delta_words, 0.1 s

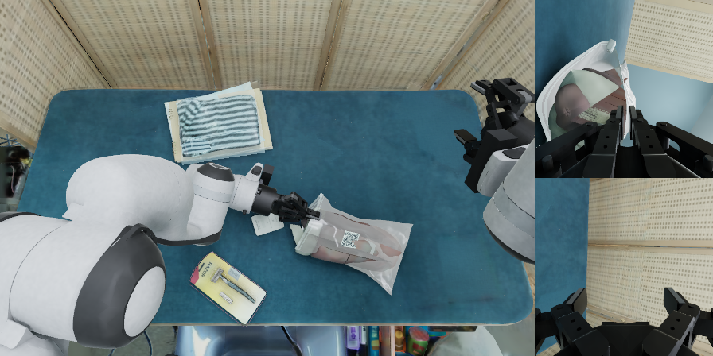R 358 468 313, -13 50 86, -7 -87 49, 85. L 124 782 204, 95 13 -27, 18 -97 18, 7. Camera 871, 1 93 36, 100 -1 0

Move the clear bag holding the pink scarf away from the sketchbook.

R right 0 open 1 L left 1 up 4 near 1 tipaway 0 close 7
